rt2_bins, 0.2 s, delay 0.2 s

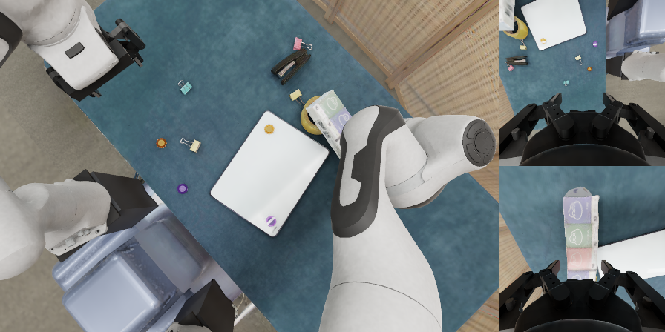R 683 -79 107, -1 27 -96, -100 -1 0, 85. L 325 299 332, 0 1 -100, -100 1 0, 85. Camera 376 -20 841, 7 8 -99, 78 -62 0

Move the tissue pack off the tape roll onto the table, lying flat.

0 128 130 120 128 128 128 1 128 128 128 128 128 128 0
